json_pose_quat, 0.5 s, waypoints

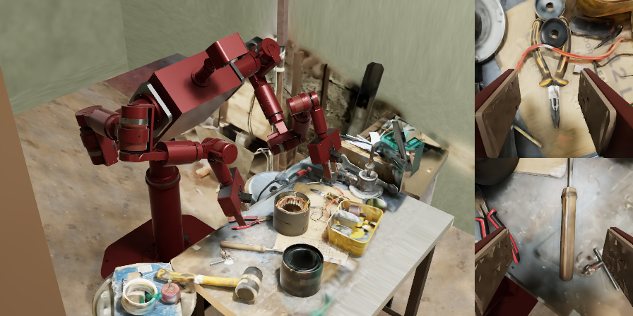R 563 -141 140, 23 26 -94, 56 -82 -9, 58. L 624 274 116, 35 2 -94, 7 -100 0, 37. Base. Camera 1454 -1154 1283, -55 61 -56, 74 67 0
{"right": {"position": [0.563, -0.141, 0.140], "rotation": [0.091, -0.943, -0.283, -0.151], "gripper": 0.058}, "left": {"position": [0.624, 0.274, 0.116], "rotation": [0.006, -0.983, -0.032, -0.178], "gripper": 0.037}, "base": [0.000, 0.000, 0.000]}

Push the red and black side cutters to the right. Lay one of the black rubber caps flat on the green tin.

{"right": {"position": [0.515, -0.046, 0.091], "rotation": [0.086, -0.876, -0.451, -0.151]}, "left": {"position": [0.596, 0.266, 0.079], "rotation": [0.009, -0.984, -0.039, -0.176], "gripper": 0.036}, "base": [0.000, 0.000, 0.001]}
